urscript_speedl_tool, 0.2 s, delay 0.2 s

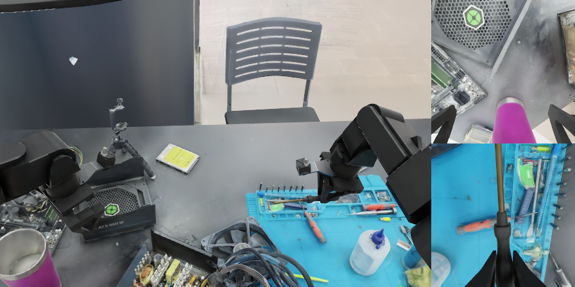R 270 680 527, -21 98 -3, -11 1 99, 17. L -250 627 428, 1 100 1, 71 0 -70, 99. Camera 761, 3 70 71, 100 -4 0

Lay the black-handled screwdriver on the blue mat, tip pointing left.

speedl(in_tool([-0.175, -0.084, 0.043, 0.00, -0.07, -0.06]), a=5) # right
rq_move(255) # right
speedl(in_tool([0.000, 0.000, 0.000, 0.00, 0.00, 0.00]), a=5) # left
rq_move(3) # left
